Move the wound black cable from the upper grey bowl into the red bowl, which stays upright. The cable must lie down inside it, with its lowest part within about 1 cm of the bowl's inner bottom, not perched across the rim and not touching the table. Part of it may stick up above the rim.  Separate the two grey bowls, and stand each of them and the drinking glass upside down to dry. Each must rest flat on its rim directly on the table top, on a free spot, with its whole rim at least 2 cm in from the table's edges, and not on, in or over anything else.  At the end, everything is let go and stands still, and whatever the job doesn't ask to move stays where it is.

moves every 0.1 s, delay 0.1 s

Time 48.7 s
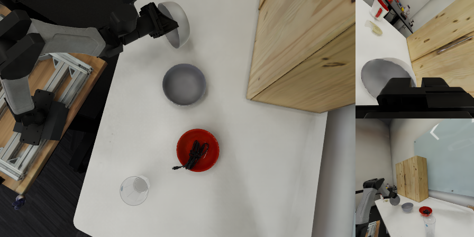C582 R499681361578523558545415472002

R528480534487502447499
R531474533492504451499
R527479528494506459498
R516490514497507472498
R507498505499507481499
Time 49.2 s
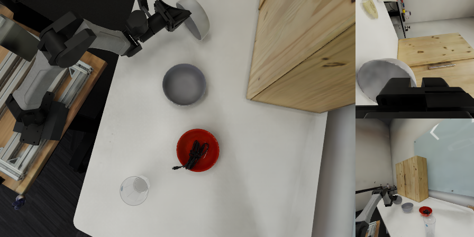C582 R511686376579493560500401489002

R500497497500506489499
R499496495502505493499
R498494495502505495499
R498495495503505496499
R498494495503505496499
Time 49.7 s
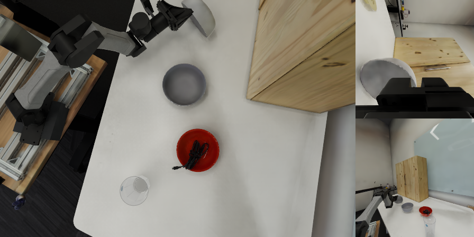C582 R513687378579487560490401492002

R498494495503504496499
R498494496503503496499
R499494497502502497499
R499494498502502498499
R500494500
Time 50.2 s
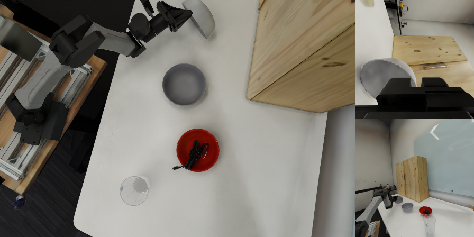C582 R512687376581485557487401491002

R499495501
R500496502
R500498501
hold
hold
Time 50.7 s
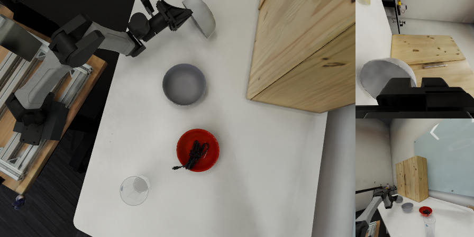C582 R512686376581483555486401490002

hold
R497506499500499500509
R495512497
R489517493
R483522489
R484523490
R484522490498499502500
R485518491
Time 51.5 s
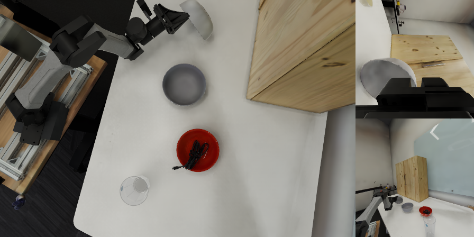C582 R509688374581480555484402489002

R483520490498499502500
R486519492497499503500
R487519494497499504500
R488519495497499504500
R488520495497499504500
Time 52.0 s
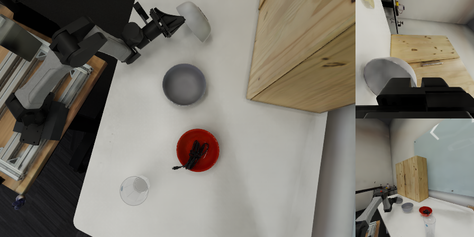C582 R506689372581478555482402488002

R489521494497499505500
R489522494496499505500
R491522495496499505500
R493521497496499506500
R494520498496499506500
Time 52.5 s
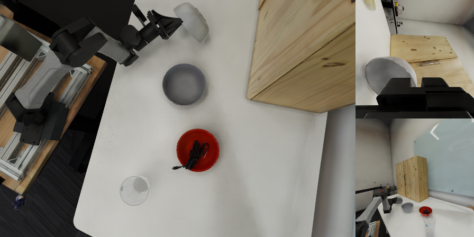C582 R503689370580477555481403487002

R494520498496499506500
R494520498496499506500
R495520498496499506500
R496519500496499506500
R499517501496499506500
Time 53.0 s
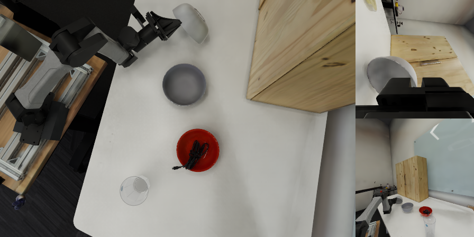C582 R502691369580477555481403487002

R500515501497500505500
R501513501497500505500
R502511501497500504500
R502511501498500504500
R502510501498500504500
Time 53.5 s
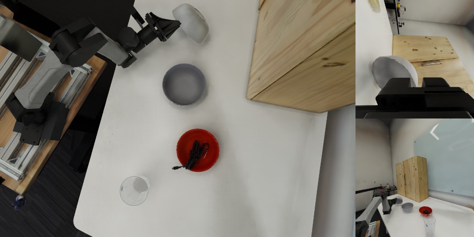C582 R501692369580479556482402489003

R501508501498500503500
R501506501
R501504500499500502509
hold
hold
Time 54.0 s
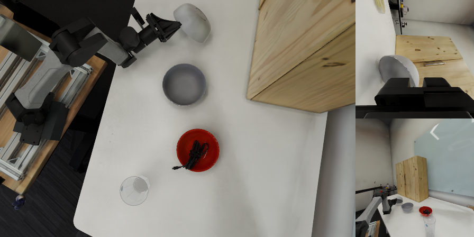C582 R502695370581483556486401491005

R500496500
R500494500
R500494500
R500493500
R500494500
R500494500
R500494500
R494498496500500501540
R489503492498500503540
